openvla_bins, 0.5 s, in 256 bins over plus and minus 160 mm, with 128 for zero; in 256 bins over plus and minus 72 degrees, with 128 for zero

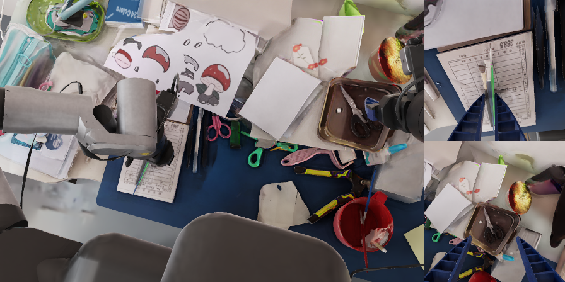R 324 -75 951, -7 -25 97, 99 -17 3, 73. L -136 27 1138, -3 22 97, 92 39 -6, 14. Camera 1152, 0 -18 -98

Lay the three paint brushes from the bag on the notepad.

128 128 128 128 128 128 182 128 128 128 129 128 128 135
